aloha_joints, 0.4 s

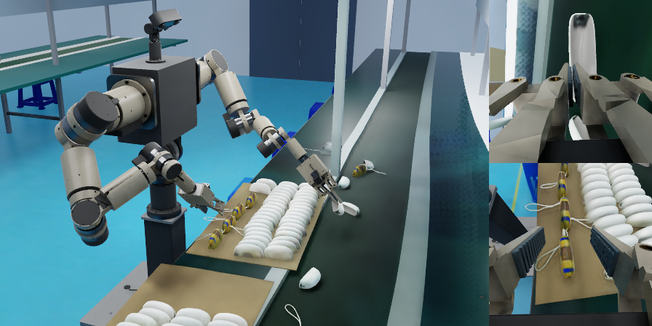R joints 131 -54 44 115 77 -71 150, 311 -228 120, 8 71 -70, 100 -5 6, 52. L joints -126 -112 147 -47 19 49 13, 660 72 84, 73 -24 -65, -69 -19 -70, 2. Camera 948 -1674 861, -32 88 -34, 94 34 0
[-2.206, -1.954, 2.564, -0.825, 0.325, 0.851, 0.222, 0.02, 2.288, -0.945, 0.770, 2.002, 1.349, -1.242, 2.612, 0.69]

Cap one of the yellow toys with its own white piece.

[-2.161, -1.918, 2.580, -0.906, 0.340, 0.816, 0.319, 0.00, 2.288, -0.945, 0.770, 2.002, 1.349, -1.242, 2.612, 0.68]
